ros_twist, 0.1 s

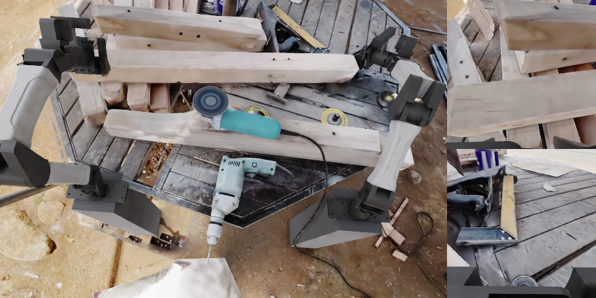R 628 -481 31, 67 66 -34, 71 -70 4, 35. L 339 443 214, 74 2 -67, 1 -100 -1, 74. Camera -214 6 901, 41 2 -91, 7 -100 1

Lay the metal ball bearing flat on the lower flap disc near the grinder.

right_twist: {linear: {x: -0.040, y: -0.091, z: 0.000}, angular: {x: 0.01, y: 0.02, z: -0.20}}
right_gripper: {position: 0.023}
left_twist: {linear: {x: 0.000, y: 0.000, z: 0.000}, angular: {x: 0.00, y: 0.00, z: 0.00}}
left_gripper: {position: 0.074}
